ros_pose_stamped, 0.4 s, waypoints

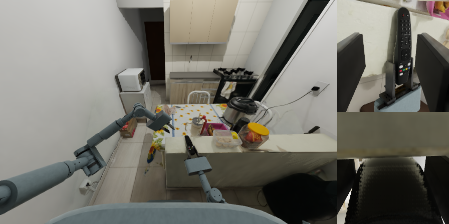R 480 -174 16, 98 17 -6, -17 99 0, 53. L 556 -19 151, 13 -63 -77, 15 -76 64, 41. Base. Camera 69 -5 694, 79 0 -61, 0 -100 -1
right_pose: {position: {x: 0.4795, y: -0.1737, z: 0.0158}, orientation: {x: -0.061, y: 0.724, z: 0.057, w: 0.684}}
right_gripper: {position: 0.0531}
left_pose: {position: {x: 0.5560, y: -0.0191, z: 0.1507}, orientation: {x: 0.936, y: 0.090, z: 0.035, w: 0.338}}
left_gripper: {position: 0.0405}
base: {forward: 0.0000, left: 0.0000, turn_left: 0.000}

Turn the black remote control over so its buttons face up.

right_pose: {position: {x: 0.4775, y: -0.1725, z: 0.0199}, orientation: {x: -0.060, y: 0.726, z: 0.058, w: 0.683}}
right_gripper: {position: 0.0596}
left_pose: {position: {x: 0.5561, y: -0.0193, z: 0.1509}, orientation: {x: 0.936, y: 0.090, z: 0.035, w: 0.338}}
left_gripper: {position: 0.0403}
